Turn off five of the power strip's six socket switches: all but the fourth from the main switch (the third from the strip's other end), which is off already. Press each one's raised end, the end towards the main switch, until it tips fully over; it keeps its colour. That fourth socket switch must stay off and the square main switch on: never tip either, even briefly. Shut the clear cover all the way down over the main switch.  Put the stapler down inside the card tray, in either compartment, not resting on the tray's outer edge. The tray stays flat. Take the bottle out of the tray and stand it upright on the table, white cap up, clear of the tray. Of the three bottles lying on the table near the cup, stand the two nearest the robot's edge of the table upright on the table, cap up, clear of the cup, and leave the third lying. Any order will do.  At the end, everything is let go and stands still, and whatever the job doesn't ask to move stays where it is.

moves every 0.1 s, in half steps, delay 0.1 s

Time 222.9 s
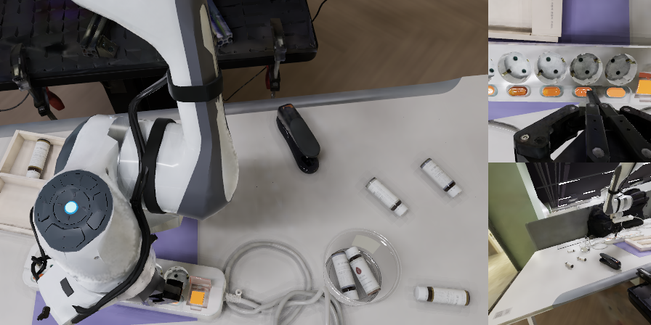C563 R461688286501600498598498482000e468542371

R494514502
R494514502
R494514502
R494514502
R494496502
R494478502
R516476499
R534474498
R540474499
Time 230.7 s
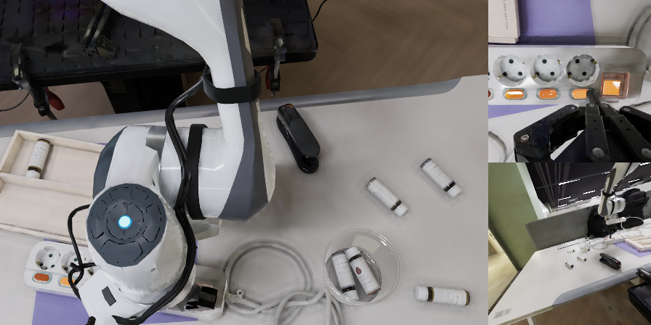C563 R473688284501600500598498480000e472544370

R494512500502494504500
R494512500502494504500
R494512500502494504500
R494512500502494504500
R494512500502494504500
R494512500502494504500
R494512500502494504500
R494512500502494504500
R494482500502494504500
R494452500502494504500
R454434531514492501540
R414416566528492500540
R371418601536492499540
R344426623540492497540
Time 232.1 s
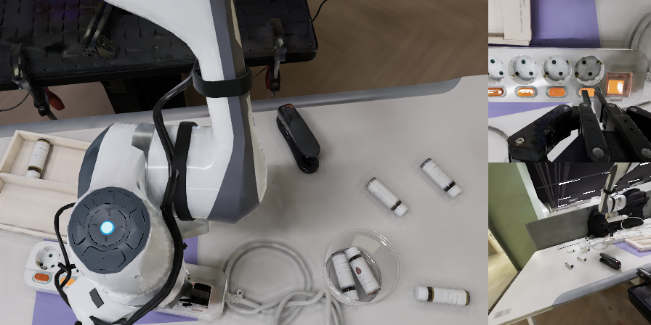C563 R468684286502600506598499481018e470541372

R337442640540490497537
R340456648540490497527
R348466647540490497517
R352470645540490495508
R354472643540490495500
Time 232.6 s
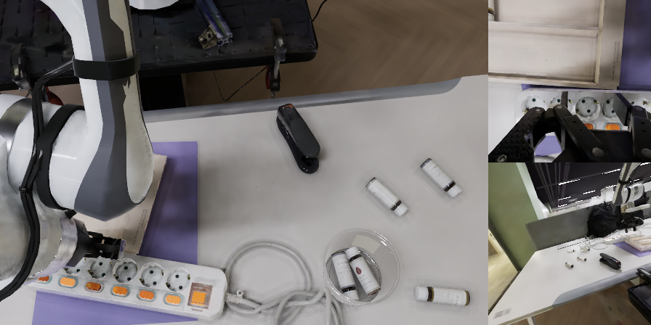C563 R438678307505595529599500483060e458536375

R352474641538490495500
R361478630536492495500
R370486619536492495500
R397494597532492498500
R417500578530492498500
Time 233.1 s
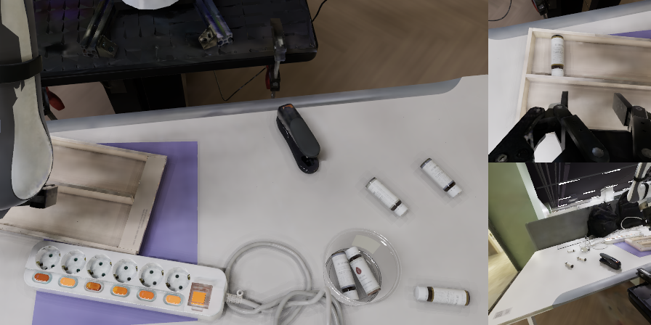C563 R413677330508587549599499485060e449536375

R447498546522492500500
R468492524516492501500
R481486509510492503500
R484480505508494503500
R484478507506494504500
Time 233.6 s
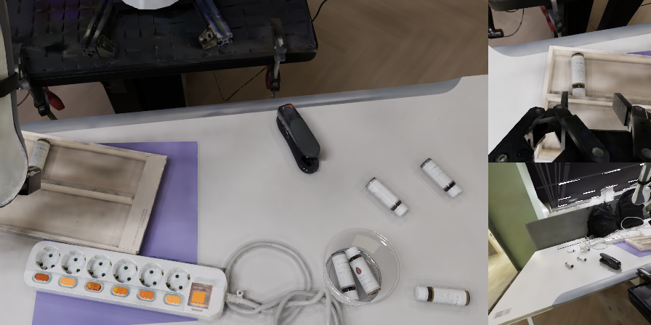C563 R406680337509582556599498486060e445540372

R486478507506494504500
R488480507506496504500
R492486507
R496490504
R500494502
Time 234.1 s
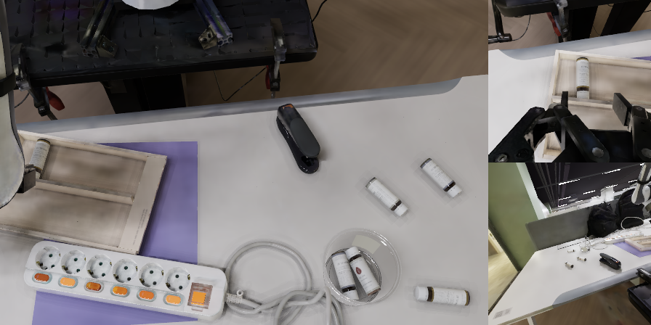C563 R404677338507581559599500488060e445540372

hold
hold
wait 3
R503518516
R504540530498502500500
R505564548498504500500
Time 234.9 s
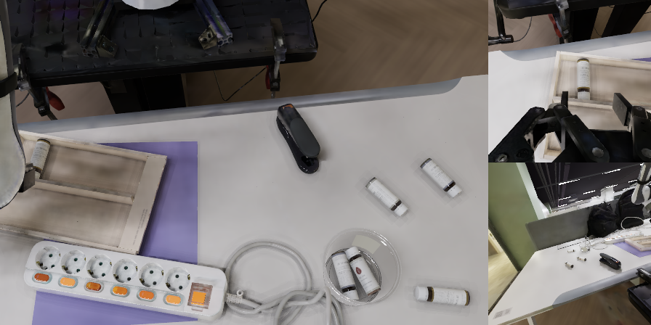C563 R404677338507580559599500489060e446540372

R506586558
R506590556
R507586548
R508572533496504498500
R510560521494506498500
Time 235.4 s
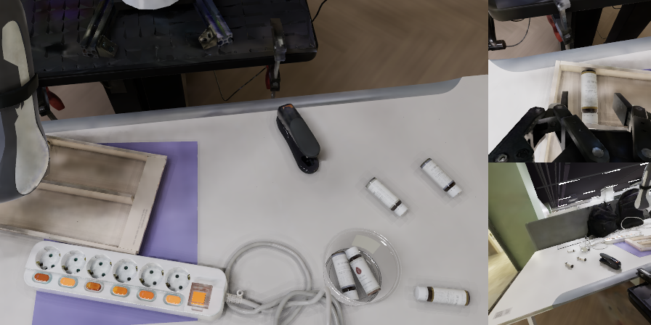C563 R404688348505579561599502489060e446542370

R511542507494506496500
R510530499494506496500
R510524495494506496500
R510522493492506497500
R510522493492506497500
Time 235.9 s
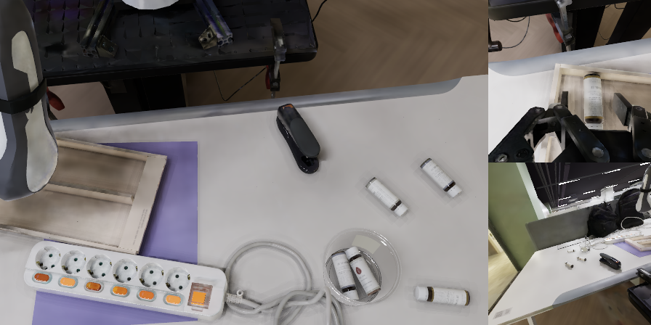C563 R404692351505579561599502489060e446544369

R510522493492506497500
R508518497496504496460
R504512500498502496460
R502508500498500498460
R502504498498500498460
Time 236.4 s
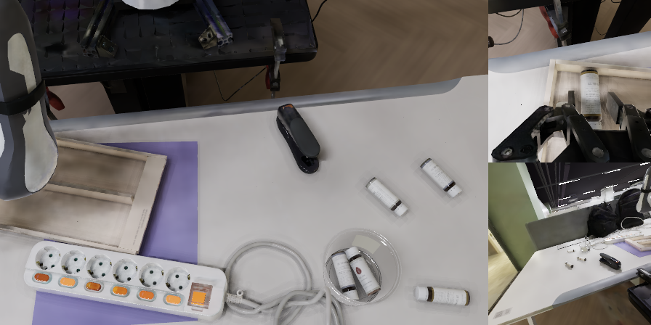C563 R405694351508581559599501486040e444544369

R502500498500498498464
R502498500500498500475
R500498500500498500477
R500498500500498500477
R500498500500500500477
hold
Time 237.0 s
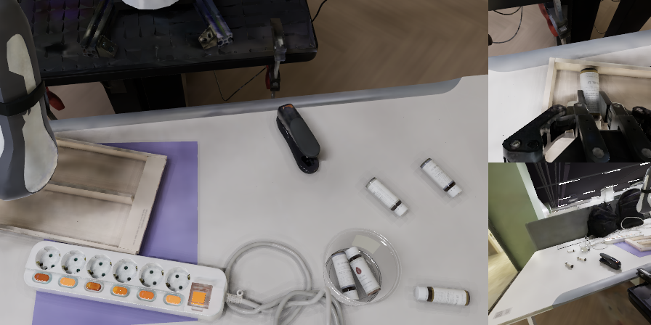C563 R406695350508581558599500487023e444544369

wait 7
R500466500
R500436500
R534412504500470478490
R567396511503442454490
R602406519503414432490
R618422524502398420490
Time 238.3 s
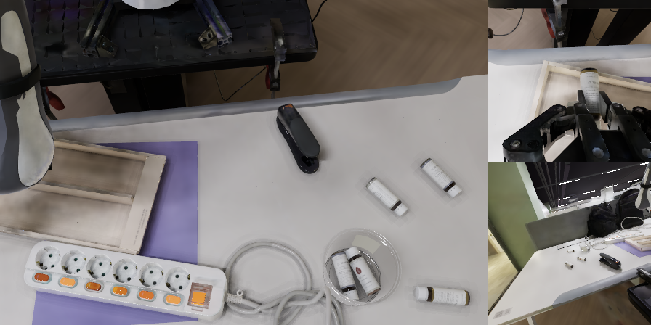C563 R411686349510580559599486502023e445539373

R622442527502392414490
R618456530500390410490
R614466530499392406490
R612470528499392402490
R612474526497396400490
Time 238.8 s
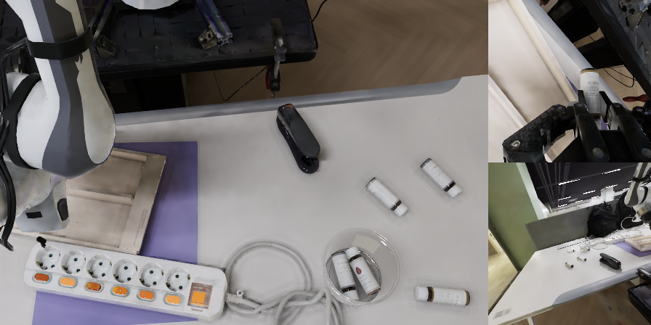C563 R437679351513574566555439558023e448533378

R614476524495398398490
R618480522495400396490
R622484520495402394490
R628492517494406390490
R632500517494408388490
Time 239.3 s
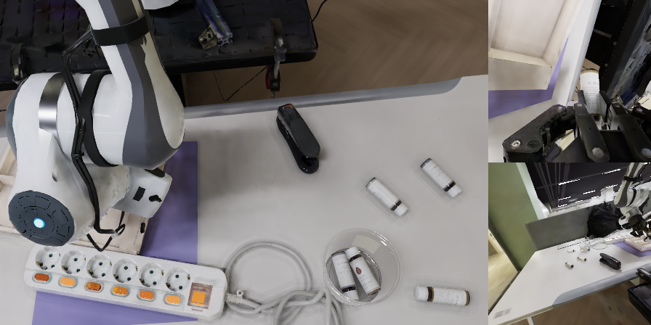C563 R462676355514568572466435568023e448533377

R635508515494412386490
R639512508494414384490
R627520503497430402490
R614528498498446420490
R576536495502468448490e458576451
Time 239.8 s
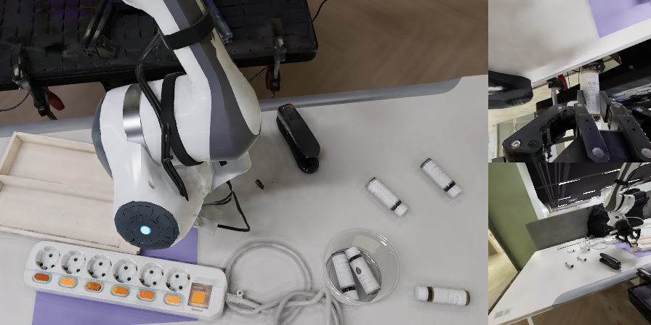C563 R488678359516563576407483533023e448539373

R543542489502484468490e451574457
R513542485503492482490
R497540482501496490490
R493530482500498494490
R495518482e469532488
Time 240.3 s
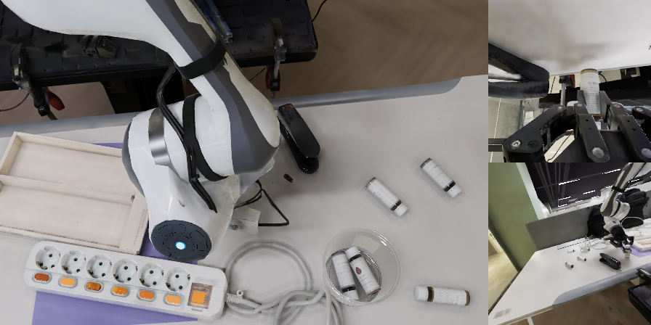C563 R496683360519558579403498524023e444547367

R497510484e473522492
R495506484
R493506486
R493506486
R495506490
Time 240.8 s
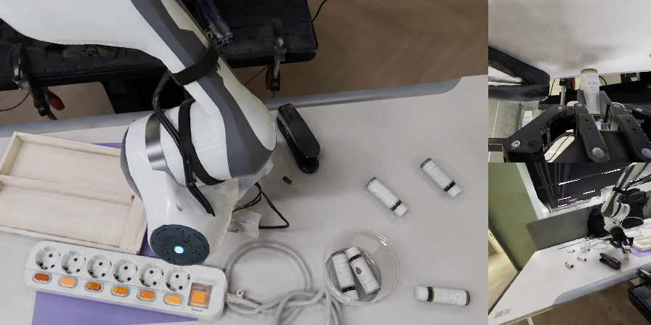C563 R496685359519559579403500523023e442550366

R498504494
hold
hold
hold
hold
